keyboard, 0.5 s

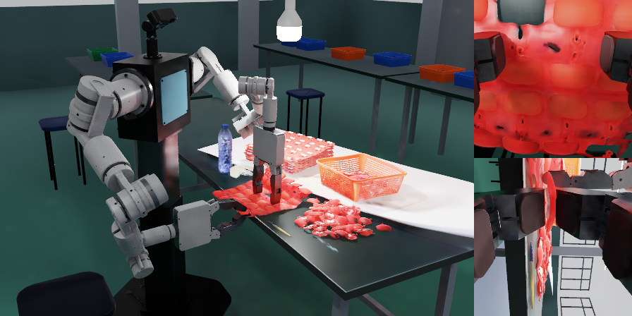R 27 833 1706, 84 0 54, 0 -100 0, 16. L 119 840 1854, -2 100 1, 52 2 -85, 102. Camera 865, 0 34 94, 100 0 0

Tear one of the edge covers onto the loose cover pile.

R> a14 r17 s9 x1
